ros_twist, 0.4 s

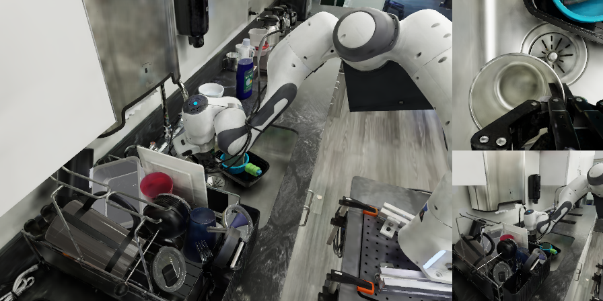R 677 -121 -38, 8 -27 -96, -100 -1 -8, 7. Camera 308 590 705, 29 -71 -63, -92 -38 0

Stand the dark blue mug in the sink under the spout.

twist: {linear: {x: 0.002, y: -0.001, z: -0.007}, angular: {x: 0.00, y: 0.00, z: 0.00}}
gripper: {position: 0.000}
